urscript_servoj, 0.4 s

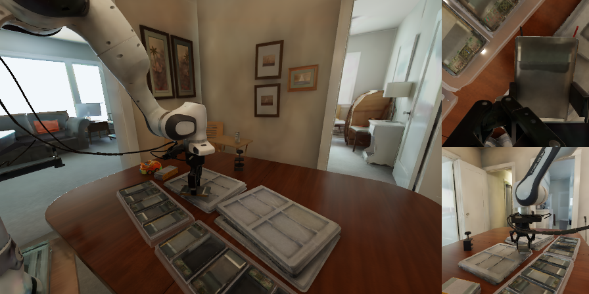R joints 14 21 -8 -127 6 145 50, 533 64 63, -5 2 -100, 73 68 -3, 61. Camera 181 -494 438, 64 72 -29, 74 -67 -2
servoj([0.2495, 0.3727, -0.1329, -2.2225, 0.1045, 2.5388, 0.8701])
rq_move(80)

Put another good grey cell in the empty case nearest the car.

servoj([-0.0057, 0.1552, -0.1196, -2.5141, 0.0866, 2.6432, 0.0481])
rq_move(129)
